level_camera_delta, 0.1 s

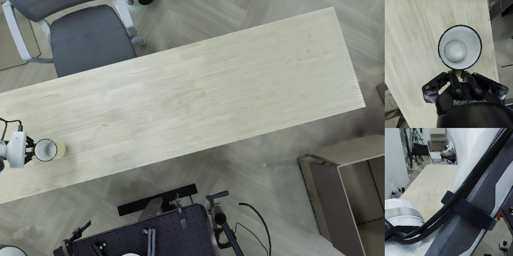R -679 1014 -49, 19 98 -3, -4 -2 -100, 17. Camera 1097, 0 100 4, 100 0 0

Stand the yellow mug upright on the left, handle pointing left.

R424500507502468496484
